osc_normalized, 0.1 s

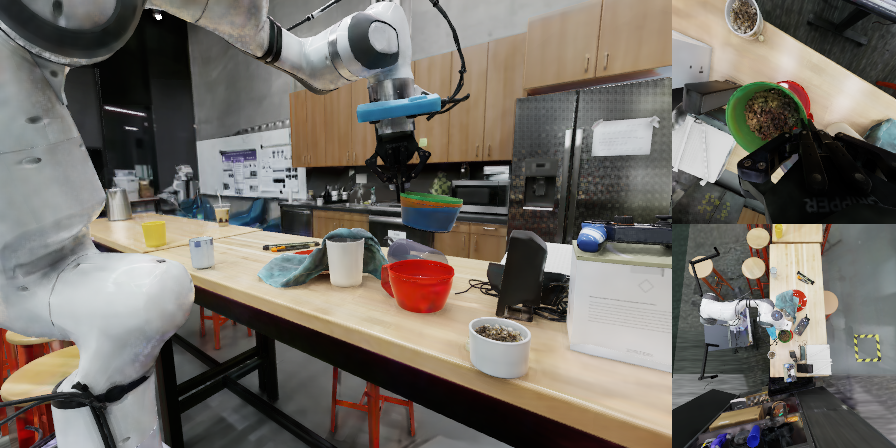R 444 -255 237, 5 -7 -100, -30 95 -8, 5. Camera -186 -469 288, 85 50 -16, 50 -87 -4

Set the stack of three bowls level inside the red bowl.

[0.022, 0.022, -0.085, 0.006, -0.002, 0.002, 0.99]
